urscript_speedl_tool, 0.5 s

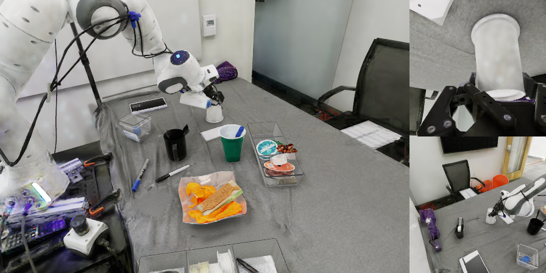R 12 515 1051, 35 79 51, -83 0 56, 69. Camera 606, -3 56 83, 100 6 0

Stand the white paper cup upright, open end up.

speedl(in_tool([-0.004, -0.001, -0.005, 0.00, 0.00, 0.00]), a=5)
rq_move(46)
